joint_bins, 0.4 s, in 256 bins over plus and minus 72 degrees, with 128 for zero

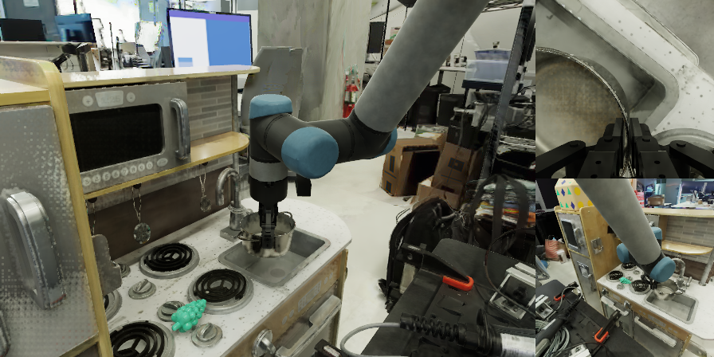R joints -200 -43 101 -153 -93 118, 644 -105 88, 6 -7 -100, -66 74 -10, 5. Camera 213 393 478, 61 -70 -36, -75 -66 2

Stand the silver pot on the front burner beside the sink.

128 128 129 128 129 115 0
